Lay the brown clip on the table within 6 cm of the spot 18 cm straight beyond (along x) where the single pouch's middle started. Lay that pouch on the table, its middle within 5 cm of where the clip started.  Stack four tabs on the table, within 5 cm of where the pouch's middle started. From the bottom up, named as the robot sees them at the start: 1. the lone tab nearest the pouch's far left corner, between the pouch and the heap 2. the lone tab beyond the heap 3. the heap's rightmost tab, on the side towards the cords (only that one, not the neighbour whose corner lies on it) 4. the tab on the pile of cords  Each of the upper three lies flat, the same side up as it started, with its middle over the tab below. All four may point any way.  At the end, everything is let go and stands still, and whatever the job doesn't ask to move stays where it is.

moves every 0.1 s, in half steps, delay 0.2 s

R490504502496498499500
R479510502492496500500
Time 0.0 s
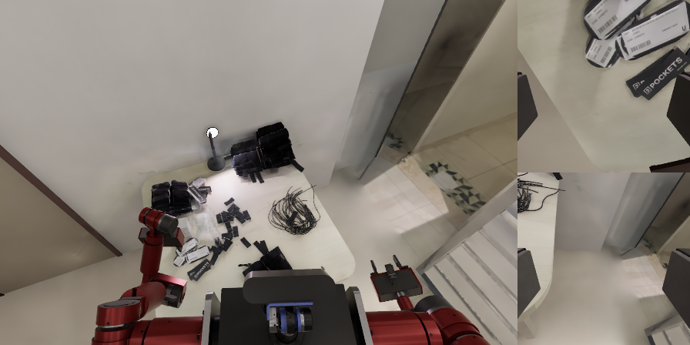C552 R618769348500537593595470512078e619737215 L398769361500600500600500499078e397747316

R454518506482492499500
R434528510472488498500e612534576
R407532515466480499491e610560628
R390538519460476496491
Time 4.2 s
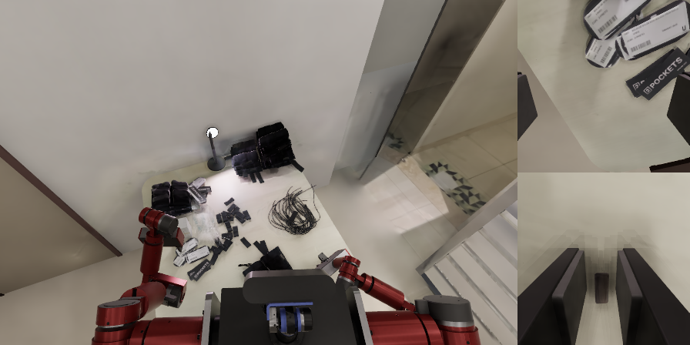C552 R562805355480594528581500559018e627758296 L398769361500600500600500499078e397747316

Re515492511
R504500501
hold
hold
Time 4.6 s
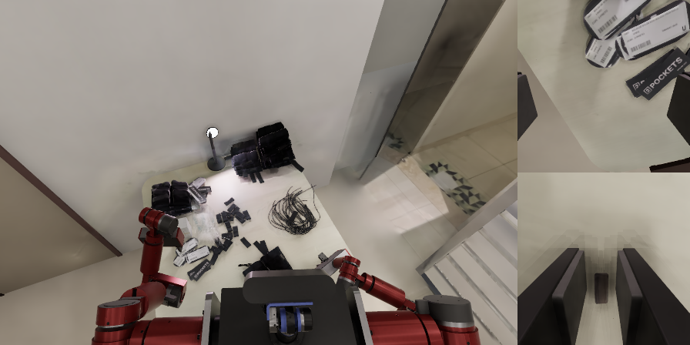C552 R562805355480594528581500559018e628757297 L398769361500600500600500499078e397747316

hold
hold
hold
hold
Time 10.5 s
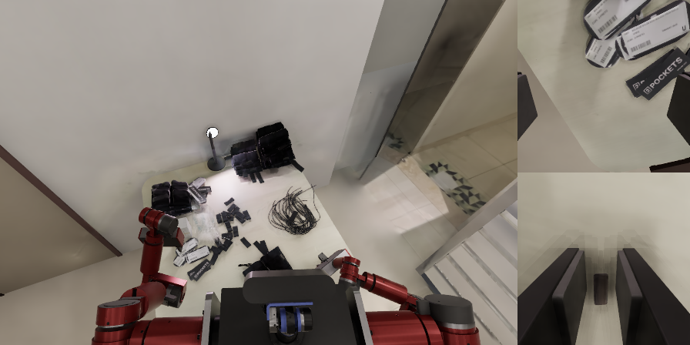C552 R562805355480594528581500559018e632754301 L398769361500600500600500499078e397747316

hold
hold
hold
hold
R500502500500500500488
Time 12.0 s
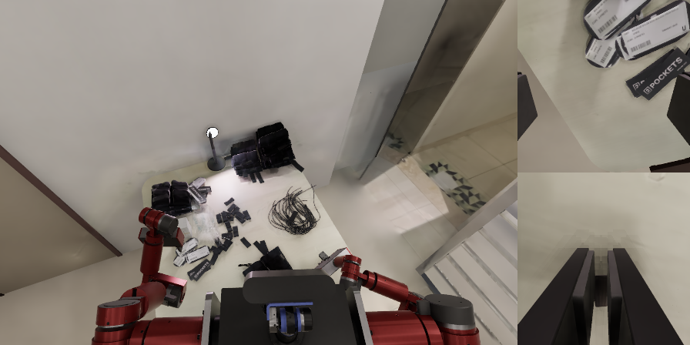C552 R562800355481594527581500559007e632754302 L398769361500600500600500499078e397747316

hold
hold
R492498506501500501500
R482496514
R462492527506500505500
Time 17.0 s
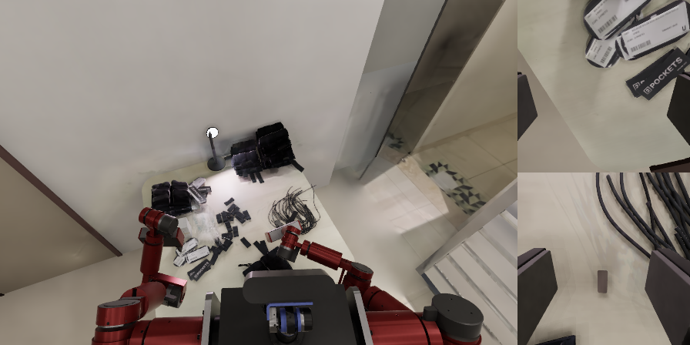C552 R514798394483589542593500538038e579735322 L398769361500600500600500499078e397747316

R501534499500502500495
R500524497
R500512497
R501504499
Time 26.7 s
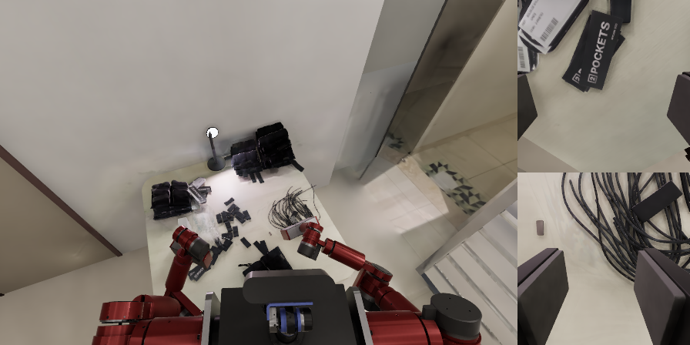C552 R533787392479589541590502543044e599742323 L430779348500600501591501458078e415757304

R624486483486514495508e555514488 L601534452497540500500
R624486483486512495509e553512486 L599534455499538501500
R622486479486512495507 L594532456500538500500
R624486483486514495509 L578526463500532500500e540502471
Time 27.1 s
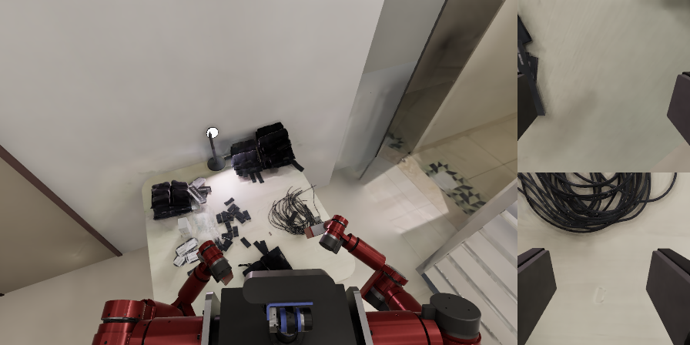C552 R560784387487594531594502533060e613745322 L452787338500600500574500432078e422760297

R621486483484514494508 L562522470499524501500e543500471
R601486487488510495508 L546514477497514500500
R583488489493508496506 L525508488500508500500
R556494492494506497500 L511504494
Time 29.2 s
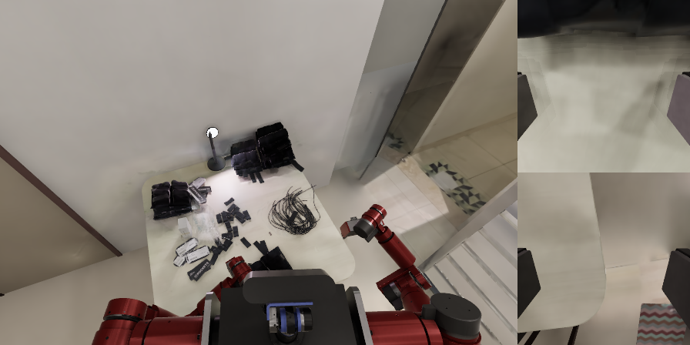C552 R597779381496598517598500520077e630743320 L475803333500600500555500417078e434760287

L575504525514514475500
L592504527518518468500e502504483
L593504526517520467500e505502483
L596500525515520463500
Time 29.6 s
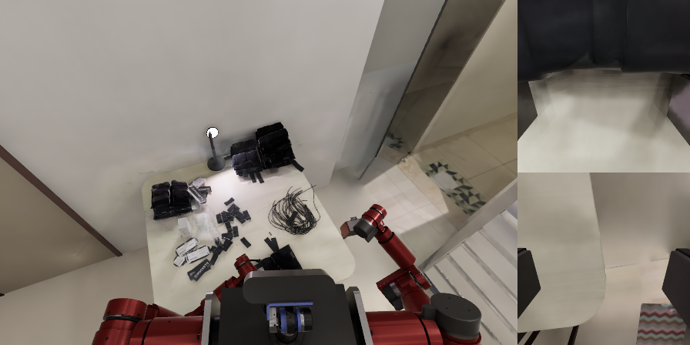C552 R597779381496598517598500520077e630743320 L490804339516598509547500412078e435759288

L594498524514520464500
L594498524513520465500
L594498521511520464500
L594498518511518464500e512492508
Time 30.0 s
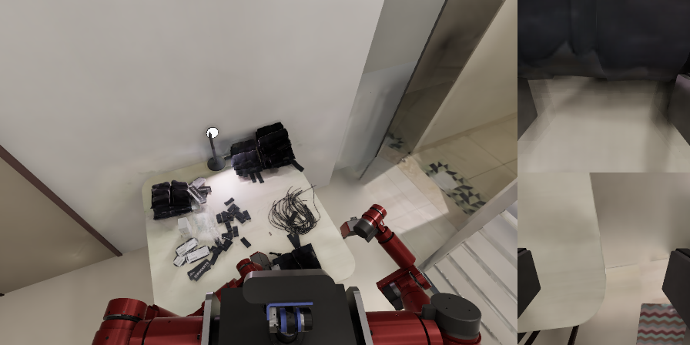C552 R597779381496598517598500520077e630743320 L515803345549586516530500405078e435759287

L580500511509514470500e515492508
L567498504503512476500
L543500504502508486500
L523500505502504491500
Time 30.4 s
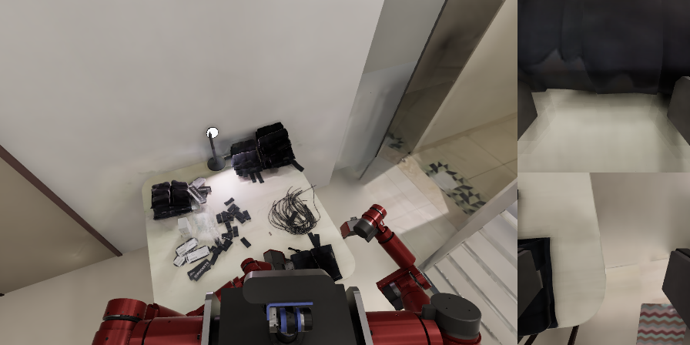C552 R597779381496598517598500520077e630743320 L532803348569571514520500402078e436758289

L511500502
hold
hold
hold
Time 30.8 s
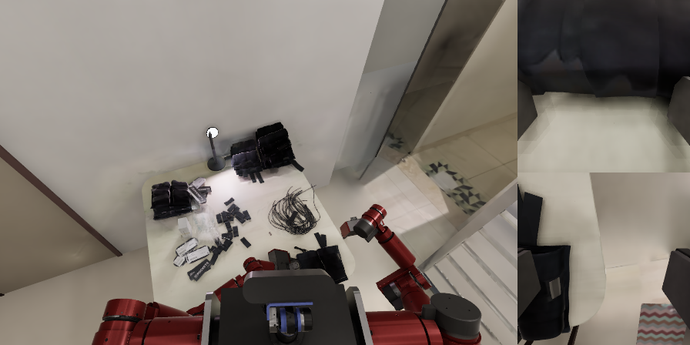C552 R597779381496598517598500520077e630743320 L537803348573567513517500401078e437757291

L493490499
L486482498
L465468500
L448456504499498501500
L425468532493482510493
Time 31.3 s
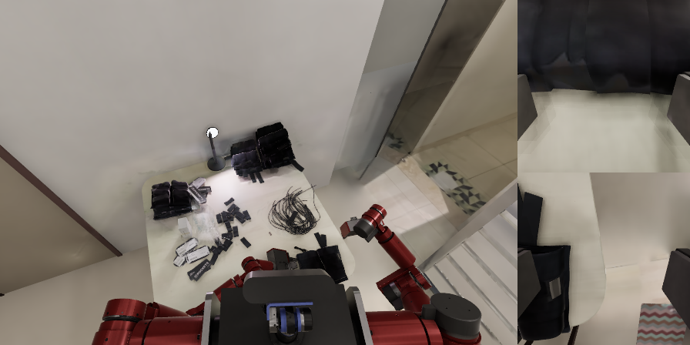C552 R597779381496598517598500520077e630743320 L534800348573567513516500401078e436758290

L406482558491468519493
L403488571491466522500
L403494576491468522500
L404492578491468522500
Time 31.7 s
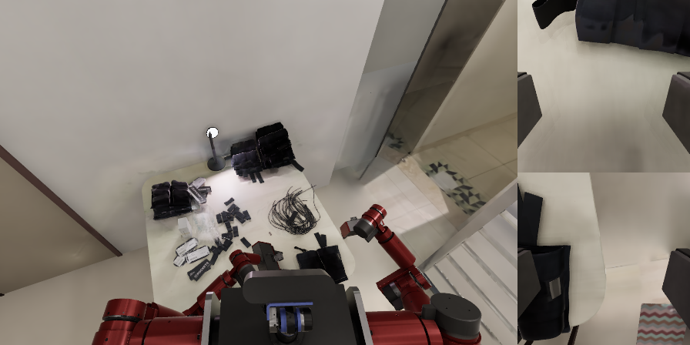C552 R597779381496598517598500520077e630743320 L513794358560577521536497407072e432759292

L402492578491466522500
L404494578491466522500
L407498575491468522500
L423508560495480512500e471484547
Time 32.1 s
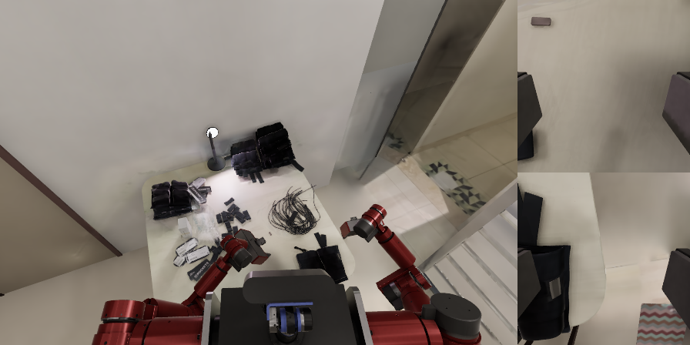C552 R597779381496598517598500520077e630743320 L491794375540588527559498419072e431756300

L438518547499492504500e459494533
L452520532
L474514517
L487508505
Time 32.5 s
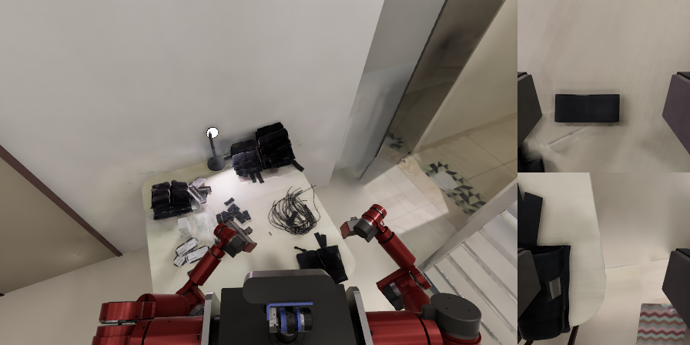C552 R597779381496598517598500520077e630743320 L479796384532590528566500425072e427753307

L496502502
hold
hold
L500510500
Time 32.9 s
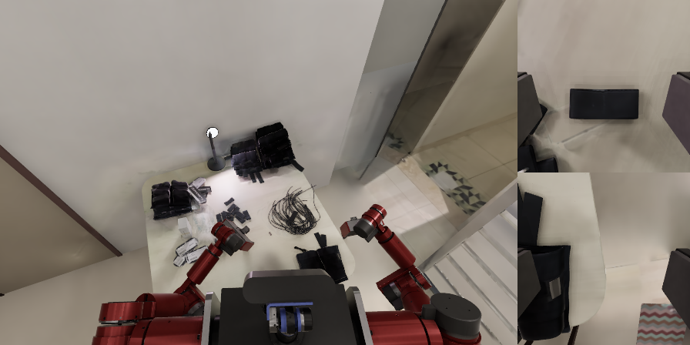C552 R597779381496598517598500520077e630743320 L476798386532591528566500425072e425753308

L503520500
L501530499
L501534499
L500524500
L499512499
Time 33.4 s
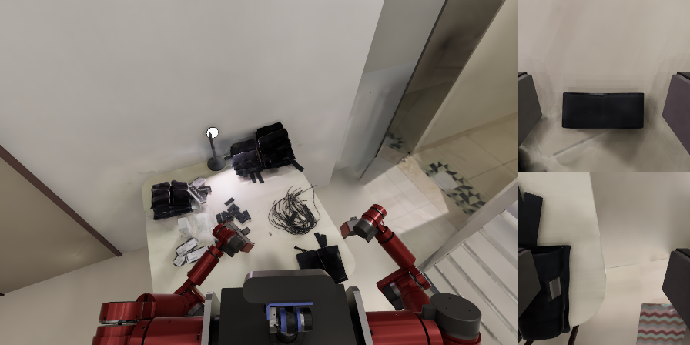C552 R597779381496598517598500520077e630743320 L477802386532590528566500425072e425754307

L499504499
hold
hold
hold
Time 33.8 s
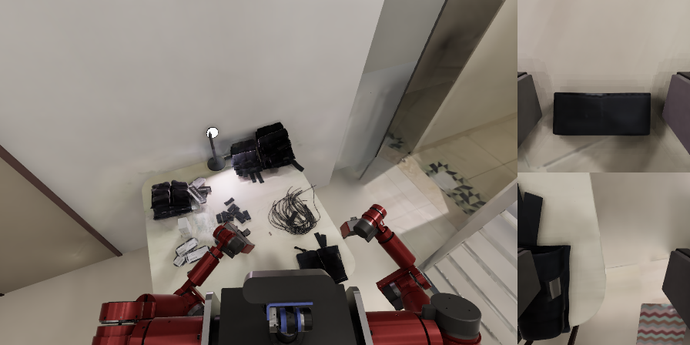C552 R597779381496598517598500520077e630743320 L477805386532591528566500425072e425754307

L500502500
L500504500
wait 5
L500502500
hold
hold
L500500500
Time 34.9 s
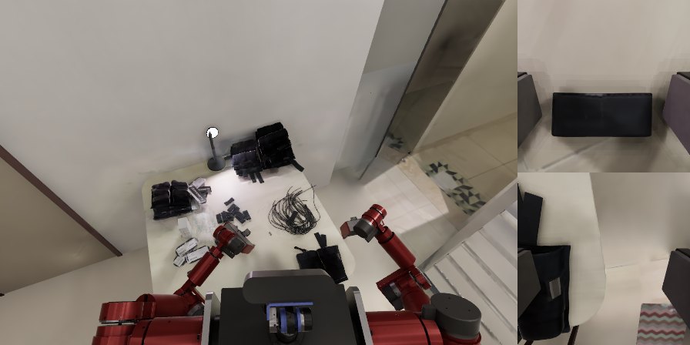C552 R597779381496598517598500520077e630743320 L477805386532591528566500425072e425754307

L500500500
hold
hold
hold
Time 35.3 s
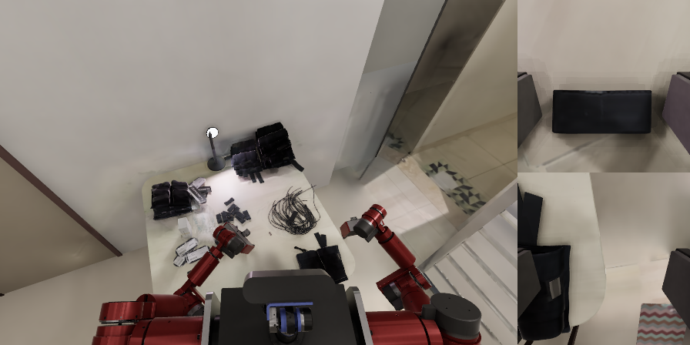C552 R597779381496598517598500520077e630743320 L477805385531591528566500425072e425754306

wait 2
L501500501
L501500501500502500479
L501500501500502500479
L500502500500500500494
hold
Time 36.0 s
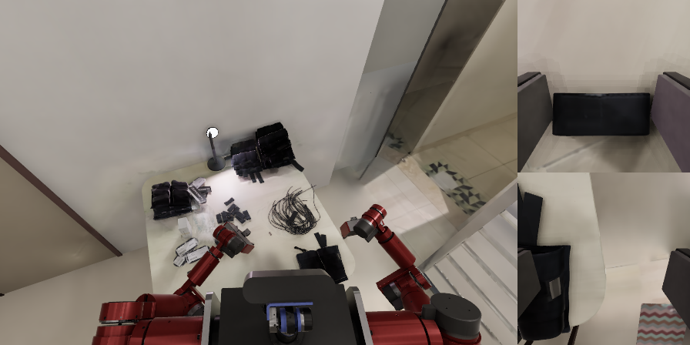C552 R597779381496598517598500520077e630743320 L477805386532591528566500425057e425754307

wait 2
L500494500500500500506
L500488500
L501474501
L501464501
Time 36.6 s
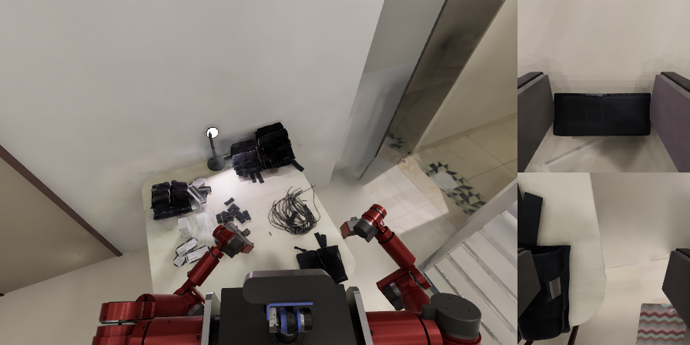C552 R597779381496598517598500520077e630743320 L477804386532591528566500425055e425754307

L501472501
L501482501
L503490500
L503496500
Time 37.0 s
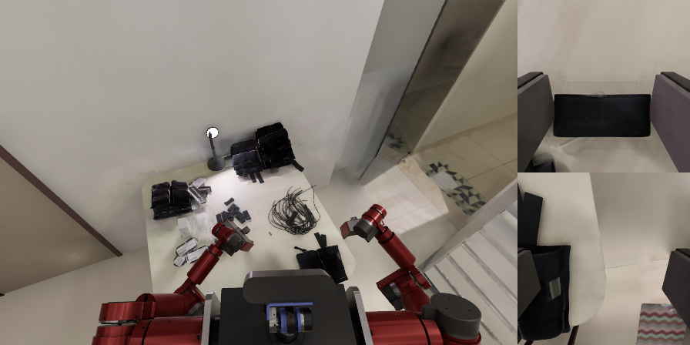C552 R597779381496598517598500520077e630743320 L477798386532591528566500425055e425753308

hold
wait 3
L508500491
L515500481
L532500459
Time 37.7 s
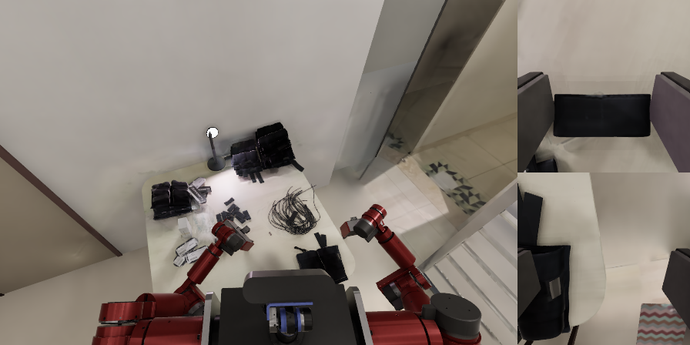C552 R597779381496598517598500520077e630743320 L477797385532591528566501425055e427753307

L548500441
L566500419
L576500405
L575502406
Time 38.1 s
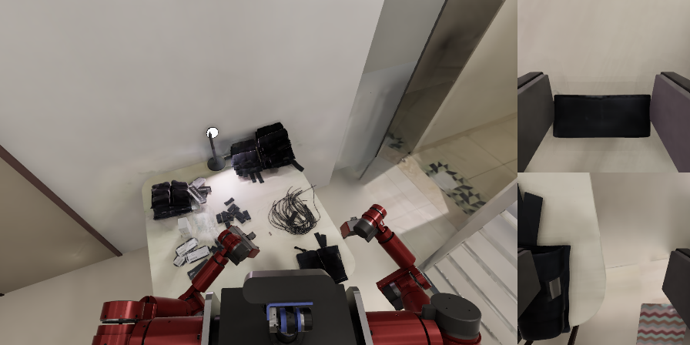C552 R597779381496598517598500520077e630743320 L487797373531591529566501425055e431756300

L568504413
L551522435
L535540456
L516534477
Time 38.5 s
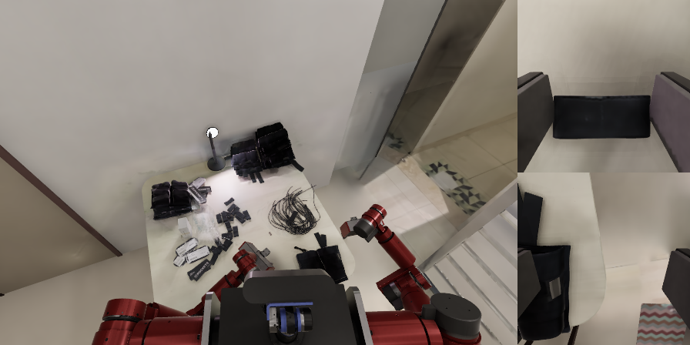C552 R597779381496598517598500520077e630743320 L501798356532590529566501425055e437758289

L504526490
L500514497500498500514
L499504499500498500513
hold
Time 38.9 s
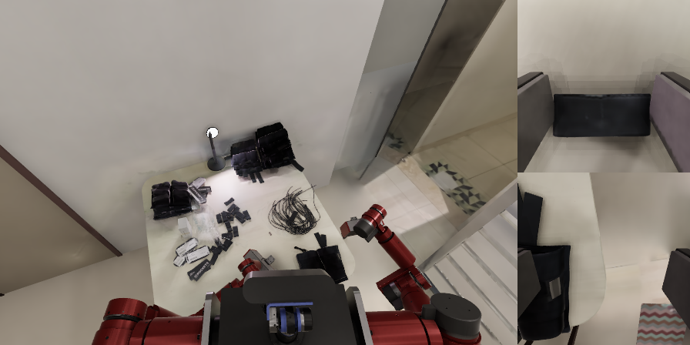C552 R597779381496598517598500520077e630743320 L504804353532590529566500425060e437759286

hold
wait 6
L500490500
L500480500
L491462516501498499500
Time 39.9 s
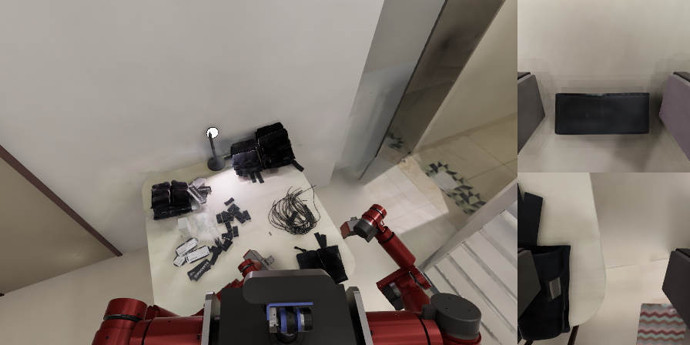C552 R597779381496598517598500520077e630743320 L503803353532590528566500425069e437759286

L483448530504494498500
L466464564511484494500
L450484590517476491500
L438494598518474492500
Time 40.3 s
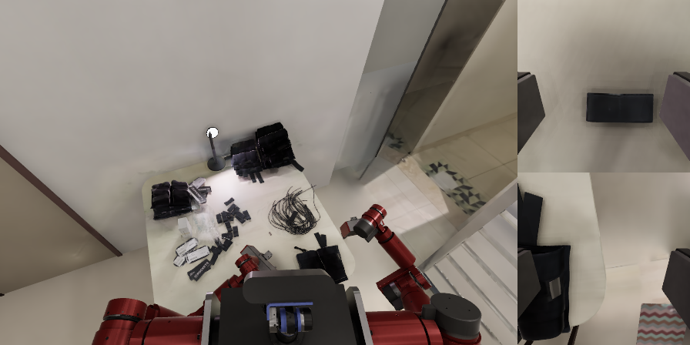C552 R597779381496598517598500520077e630743320 L500796358532589532570501428069e437758288

L437496602518474492500
L435498601518472492489
L435498601518472492489
L435498601517474494500
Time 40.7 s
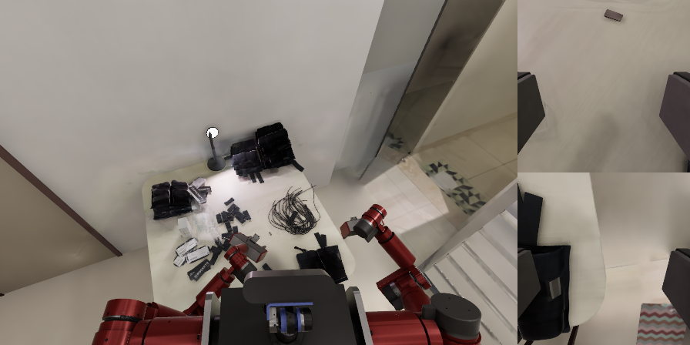C552 R597779381496598517598500520077e630743320 L486794383529580553585505447062e432759292

L437496602517474494500
L437494602518474492500
L435494601518474492500e483486539
L435496601517472494500
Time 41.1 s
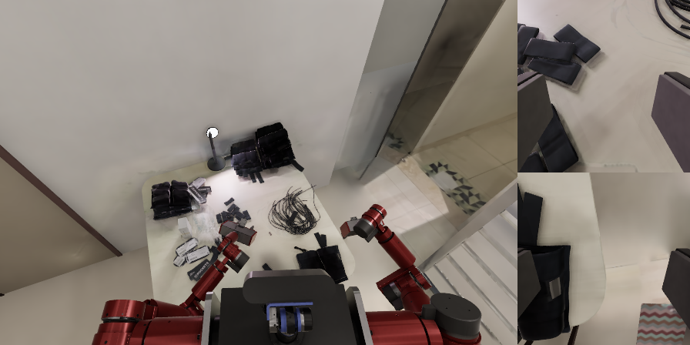C552 R597779381496598517598500520077e630743320 L472793405521569569594505466059e429757298

L437496602517472494500
L441498597518474492500
L440500595518476492500
L454512577508486497500
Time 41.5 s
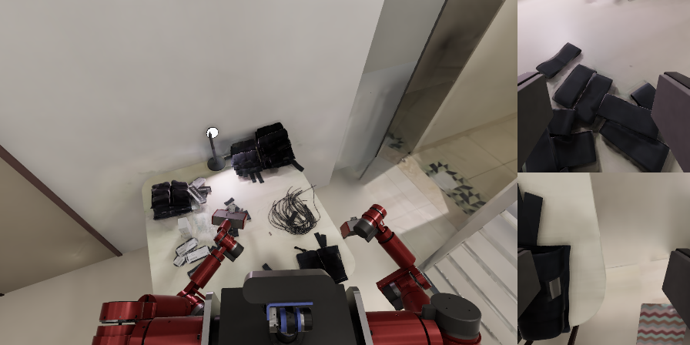C552 R597779381496598517598500520077e630743320 L460792425511559580599502485059e427753306

L463520561
L473514541
L483508525
L492504512
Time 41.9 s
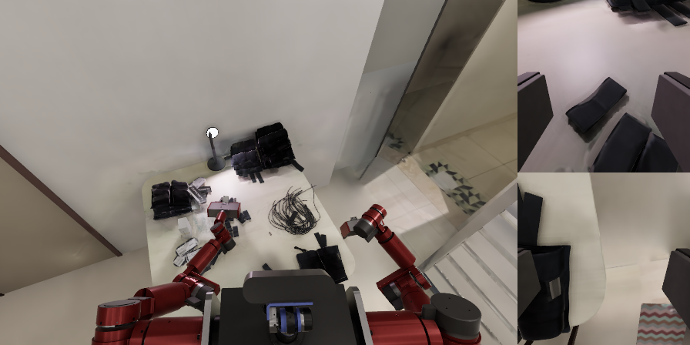C552 R597779381496598517598500520077e630743320 L451796440506555584600500493059e426746317

L497500503
hold
hold
L499502499500504500483
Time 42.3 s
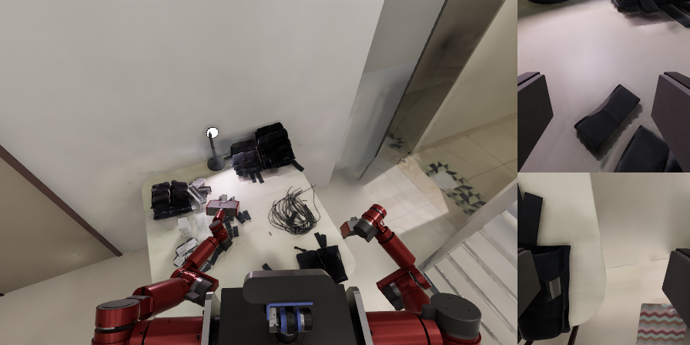C552 R597779381496598517598500520077e630743320 L450796442505554584600500494059e424743320

L497504500499508499483
L494510500497516500495
L493510499496526502500
L491514498496530502500
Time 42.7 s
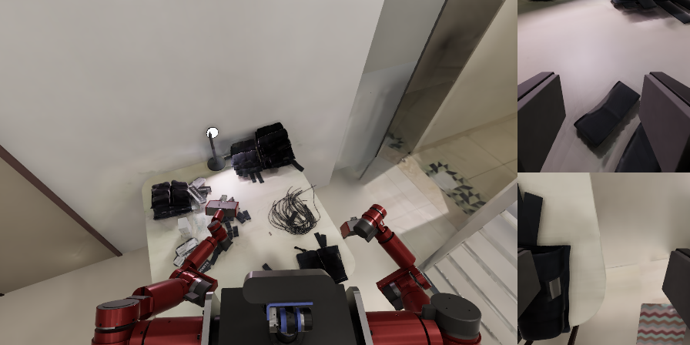C552 R597779381496598517598500520077e630743320 L450798442511556582599500486044e420743321

L491514498496532502500
L489516500497520503500
L489516503500508503500
L499512501
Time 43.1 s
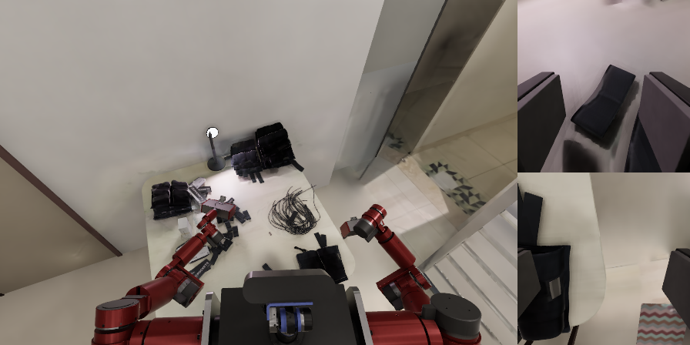C552 R597779381496598517598500520077e630743320 L449801441526558577595499468044e411743324

L500508500
hold
hold
hold
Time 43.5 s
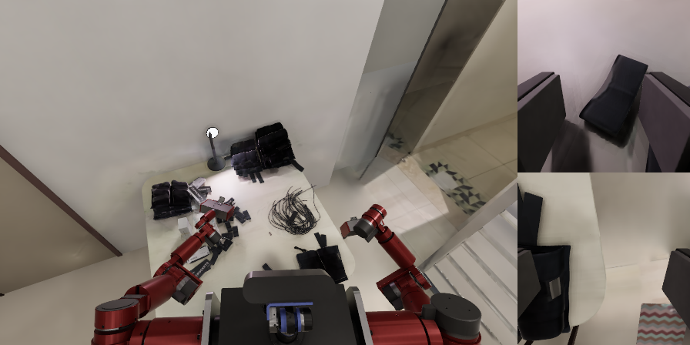C552 R597779381496598517598500520077e630743320 L448803441527559576594500466043e410741325

hold
hold
hold
hold
